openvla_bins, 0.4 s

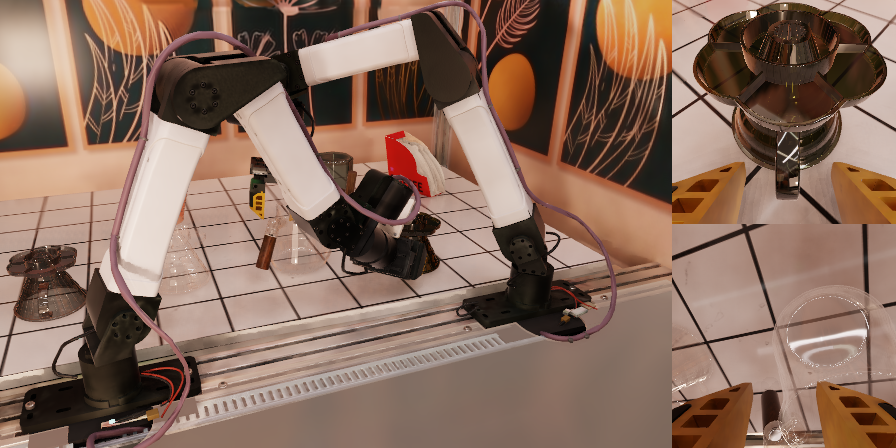R -102 -18 984, -13 92 38, 99 8 14, 41. L 103 59 966, 40 21 89, 88 19 -44, 53. Camera 467, 1 -92 -39

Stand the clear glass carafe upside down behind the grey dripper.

129 127 127 128 129 128 0 128 128 128 128 128 128 147
